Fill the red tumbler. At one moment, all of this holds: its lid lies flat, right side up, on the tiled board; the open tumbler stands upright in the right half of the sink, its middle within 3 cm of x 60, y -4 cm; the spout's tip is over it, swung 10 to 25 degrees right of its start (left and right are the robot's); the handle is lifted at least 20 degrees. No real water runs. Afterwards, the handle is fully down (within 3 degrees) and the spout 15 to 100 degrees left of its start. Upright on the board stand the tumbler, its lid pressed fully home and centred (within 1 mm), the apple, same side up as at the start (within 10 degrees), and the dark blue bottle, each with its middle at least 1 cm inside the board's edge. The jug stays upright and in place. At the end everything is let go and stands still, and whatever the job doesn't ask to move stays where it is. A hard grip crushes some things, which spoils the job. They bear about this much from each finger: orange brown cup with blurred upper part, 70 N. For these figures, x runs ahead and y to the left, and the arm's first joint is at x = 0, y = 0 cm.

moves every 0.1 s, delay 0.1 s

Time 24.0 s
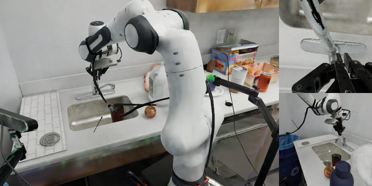C530 R435633526486595527412500453012e512541416

R489490518
R489492516
R494496509
R497498503
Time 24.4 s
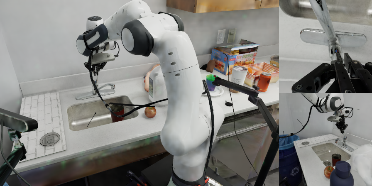C530 R432630532486595527412500453012e510544419

hold
hold
R500490498
R501479496
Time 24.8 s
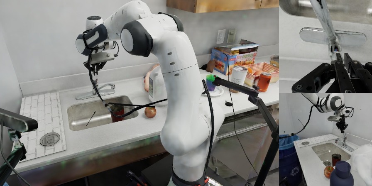C530 R431629532485595527412500453012e509544420

R495478508
R489486522
R486506528
R488516523
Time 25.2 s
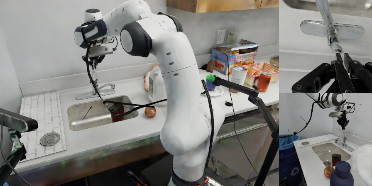C530 R428624538485595527412499453012e508546422

R499515501
R507510486
R513510477
R514513477
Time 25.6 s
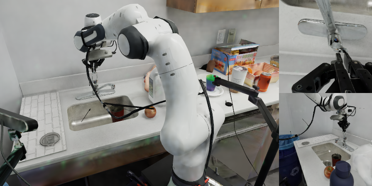C530 R429629535485595526412499453012e507547423

R512516482
R511516484
R508512489
R505508492
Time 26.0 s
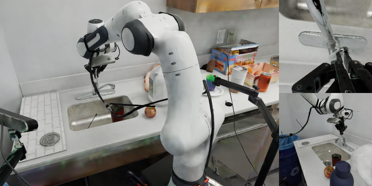C530 R433635529485595526412499453012e510543419

R503506495
R503506496
R503504498
R502503498
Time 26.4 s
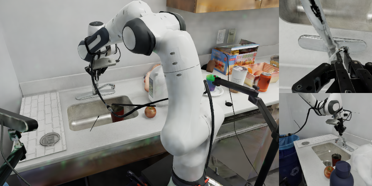C530 R433636527484595527412499453012e511542417

R505494495
R509484492
R526484491
R541491492
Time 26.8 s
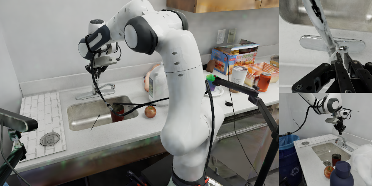C530 R437631525485595526412499453012e515539415

R554503494
R554505494
R539518494
R524531496
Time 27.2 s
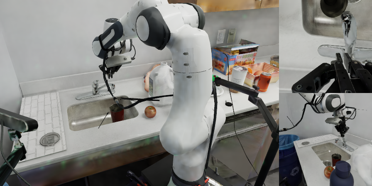C530 R459633523486595526412499453012e522534409

R496528484
R481513472
R468499465
R467499468
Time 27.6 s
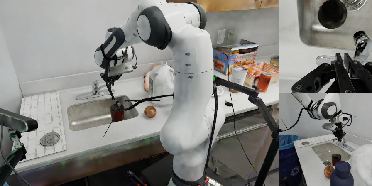C530 R452640513485595526412499453012e522533407

R465502476
R462501479
R460501485
R460500490
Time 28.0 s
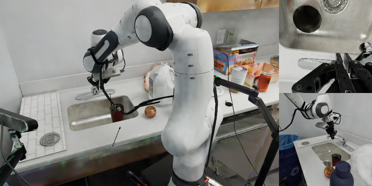C530 R437641503485595526412499453012e519534406

R469500496
R476500498
R490500501
R496500501
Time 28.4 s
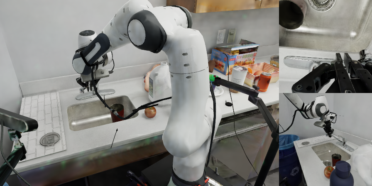C530 R426641502485595526412499453012e515536407

hold
hold
R510502504499501499500
R520503506497501499500
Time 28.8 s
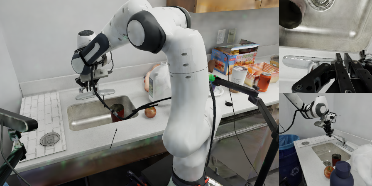C530 R427641502485595526412499453012e515536408

R535505510494502499509
R541506511492503499509
R550509513490503499513
R554511515488503499506
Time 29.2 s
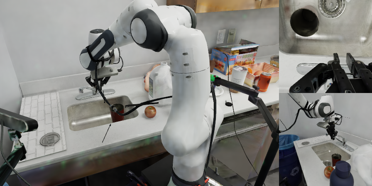C530 R444644507488598516409496458023e518535410

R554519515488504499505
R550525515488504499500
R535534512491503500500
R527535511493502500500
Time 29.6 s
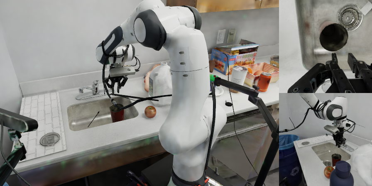C530 R466654513490600500407491464027e520537415

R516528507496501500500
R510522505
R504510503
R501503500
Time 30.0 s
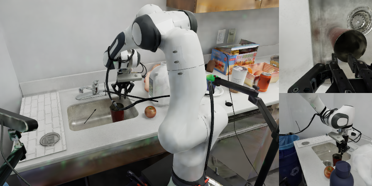C530 R472664515490599497407490466027e519541421

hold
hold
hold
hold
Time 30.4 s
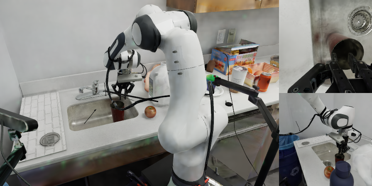C530 R471664515490599497407490465027e519541421

R500503499499507500500
R501506499499514500500
R501511499500522499500
R500513498501527500500
R499514497501528500500
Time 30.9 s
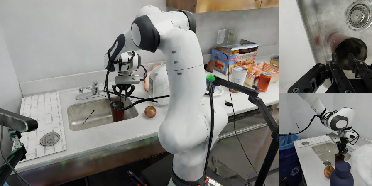C530 R472667514490599499401490496027e518541421

R500513498500529500500
R501512499500524499500
R500513500500519500500
R500517500501510500500
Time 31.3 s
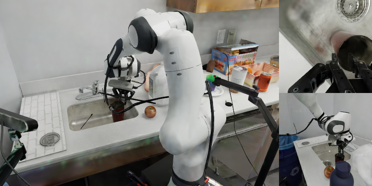C530 R472672513490599503406490532027e515542421

R501522500
R500521500
R499517501
R499507501500500500473
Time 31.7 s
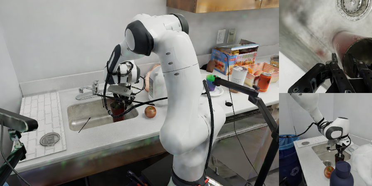C530 R472680513491599504406490534027e513545423

R499503501500500500473
R498500501500500500476
R499501501500500500486
R500501501500500500495
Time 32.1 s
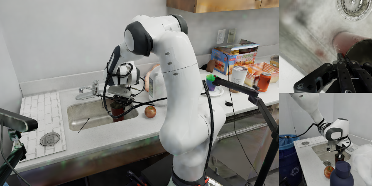C530 R472681513491599504407490534005e513545424

R500501501500500500495
R500495501500500500495
R500488501
R500482501
R500480500
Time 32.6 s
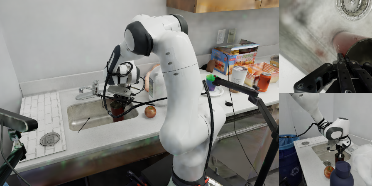C530 R472678513490599503407490534005e513544423

R500488499
R500496499
hold
R501498501
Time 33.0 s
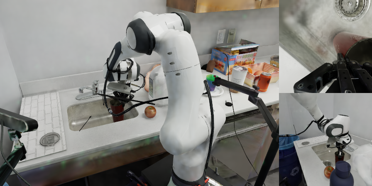C530 R472675513490599503407490534005e514543422

R500498502
hold
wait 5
R500489497
R500478495
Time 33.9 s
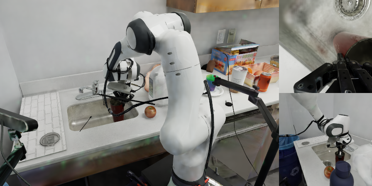C530 R472674513491599504406490534005e515541420

R495463488500498500495
R491458483500497500495
R479459472500486500495
R471462464499475500495
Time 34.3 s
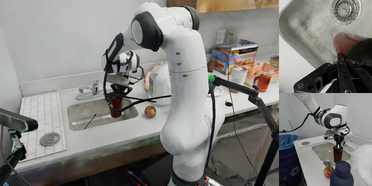C530 R467657506490599503403490524005e520536412

R464467458499472500495
R463469459500472500495
R461472460500472500495
R459473461499472500495
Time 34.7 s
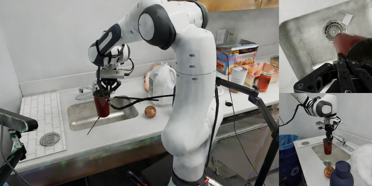C530 R451643488490599498402490481005e523532403

R452479467500480500495
R447484470500489500495
R442494475500495500495
R439498479
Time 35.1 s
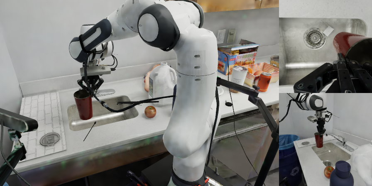C530 R429636474490599496408490461005e519533401

R438501484
R438501483
R442500483
R446499485
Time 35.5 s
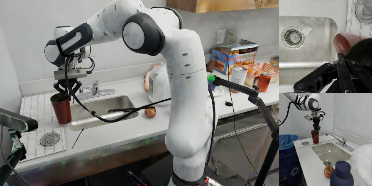C530 R404637466490599496409490461005e507538405

R459503490
R469506493
R486511497
R494511499
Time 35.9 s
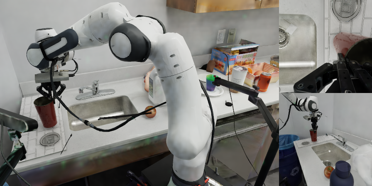C530 R391639463491599496408490461005e498544407

R499509501
R498507501
R499503500500500500522
R499501500500500500522
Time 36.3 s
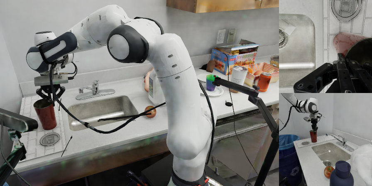C530 R391641463491600496408490461006e497545408

R499501500500500500521
R499502499499500500512
R500496499
R499489500
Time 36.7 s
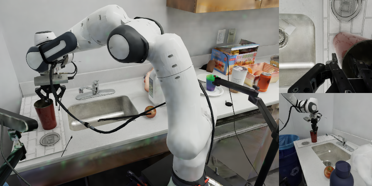C530 R391641463491600496408490461027e497545407

R497479500
R496475498
R490475497
R485476497
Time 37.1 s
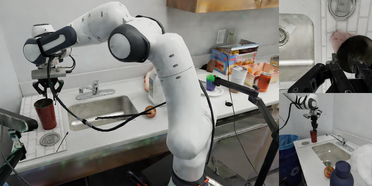C530 R389631463491599496408490461027e497545407

R485482498
R489487499
R495495500
R498499500
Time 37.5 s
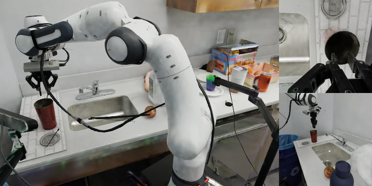C530 R384624462491599495408490462027e495546408

R500502500
R500502500
hold
hold
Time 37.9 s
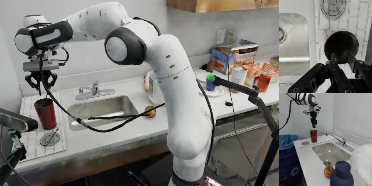C530 R384625462491599495408490461027e495546407

R499502491501500499500
R498503482
R497504468502500497500
R498504463502500496500
R498512455503500495495
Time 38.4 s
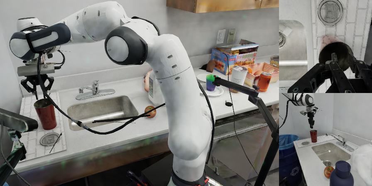C530 R383627451495600498408494461027e495545404

R498519452503500494495
R500535463502501496500
R500545476
R503549492
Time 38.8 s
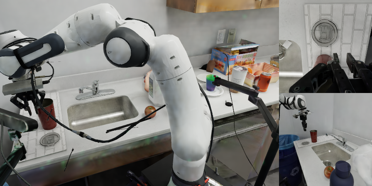C530 R382640434501600500408501462022e493545399

R502543494
R501528496
R501522497
R501511499
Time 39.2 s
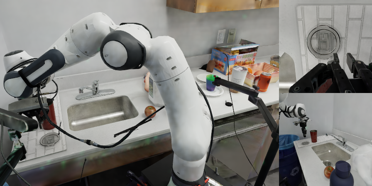C530 R383654432500600500408500462022e491547399

R500503500
hold
hold
hold
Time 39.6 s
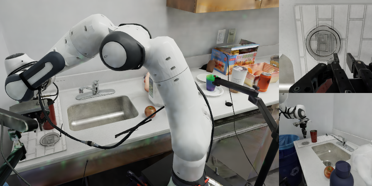C530 R383655432500600500408500462022e490548400

hold
R501509497
R501518495
R499526494
R499525496
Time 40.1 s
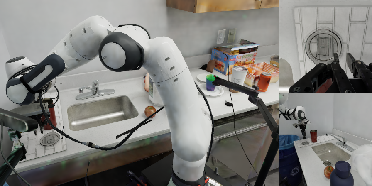C530 R383661430501600500408500462022e489549400

R499519498
R500515499
R499512500
R499511500
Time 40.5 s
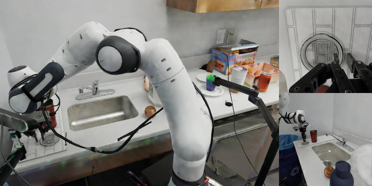C530 R383668430501600500408500462022e487551400

R499506500500501500478
R500503500500501500478
R499500501500500500481
R499500501500500500490
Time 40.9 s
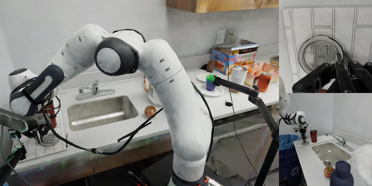C530 R383670430501600500407500462009e486551400

R499500500500500500491
R500501500500500500491
R500492500
R500482500
R500466500499499502491
R501457499499499503491
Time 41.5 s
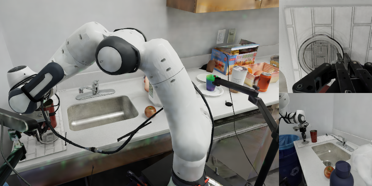C530 R383663430499600500408499462009e489549399

R502446499498500504491
R502439498497500504491
R500434500497499504491
R499434503497499504491
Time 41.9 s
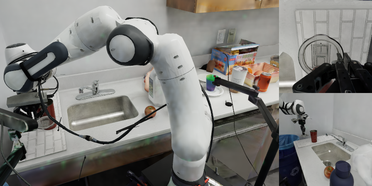C530 R383637430493600498408493462009e496543398

R489460526498500502491
R480484547
R474505556
R475506546
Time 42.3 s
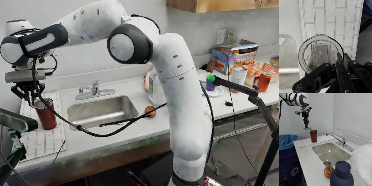C530 R376628447491600496408490462009e494546402

R484498527
R490497520
R495500510
R498500503
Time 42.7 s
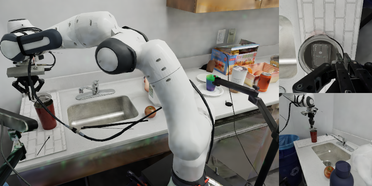C530 R372628456491600496408491462009e487554408

R500499498
hold
hold
hold
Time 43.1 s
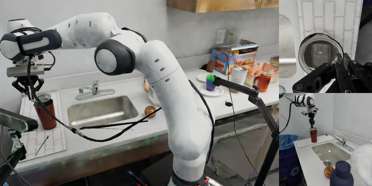C530 R372628456491600496408491462009e486555408

R500505500
R500511500
R499513500
R499510500
R499506500
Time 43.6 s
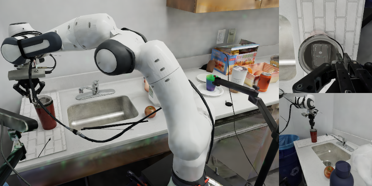C530 R372632456492600496408491462009e486555408

R499505500
R500504501
R501502502
R502501502
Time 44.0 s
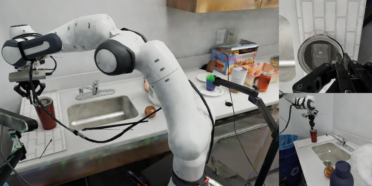C530 R372633456491600496408491462009e486555409

R503501501
R502503500501499498491
R500505500502499496491
R498506500503500494491
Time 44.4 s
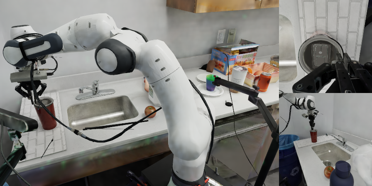C530 R373634456494600497408493461009e485556408

R496506500503501494491
R497504500502500496491
R498503500
hold
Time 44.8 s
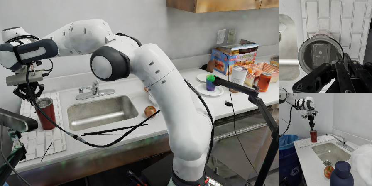C530 R372636456500600499408499461009e482560408

hold
R499500501501500499514
R499499501501500499507
R499498501500500499507
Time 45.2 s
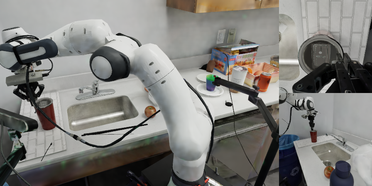C530 R372636456500600500408500461018e482560408

R500498500
R500493501
R499488500
R501477503500500500506
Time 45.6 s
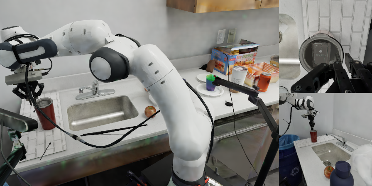C530 R372633456501600500408500461016e481560409

R502472506500500500506
R503475507
R502482505
R499493502
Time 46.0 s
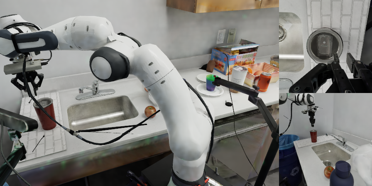C530 R373623458500600500408500461022e482561409

R499499501
R499501500
hold
hold
